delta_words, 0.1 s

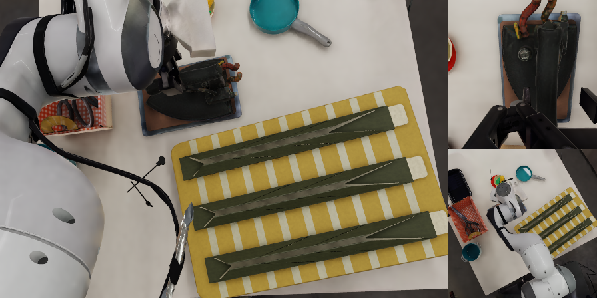R -204 635 263, 0 100 -2, 16 -2 -99, 61. Camera 784, -17 97 17, 98 18 0

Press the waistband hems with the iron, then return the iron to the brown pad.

R down 24 away 3 tipaway 1 close 1
